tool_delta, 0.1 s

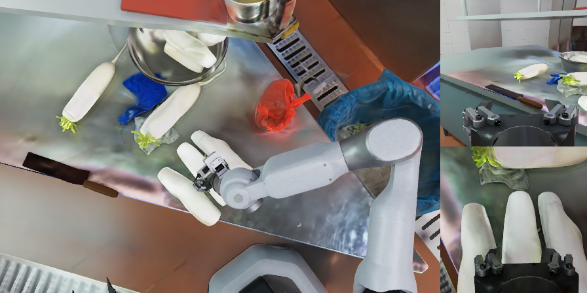R -46 1212 182, -31 91 28, 75 5 66, 72. L -331 1073 -131, -33 27 91, 94 -1 34, 90. Camera 1260, 0 98 21, 100 0 0

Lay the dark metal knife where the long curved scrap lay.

R514489453501501498499
